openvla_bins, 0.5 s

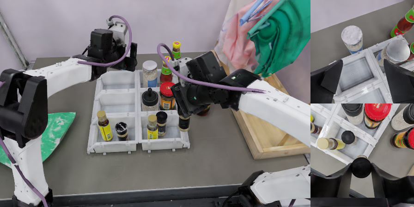R 94 14 742, -37 7 93, 83 -43 36, 41. L -119 -171 906, 31 -39 87, 94 24 -22, 86. Camera 765, 0 -65 -76

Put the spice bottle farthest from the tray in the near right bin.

116 134 125 128 125 124 0 124 119 146 135 128 123 255
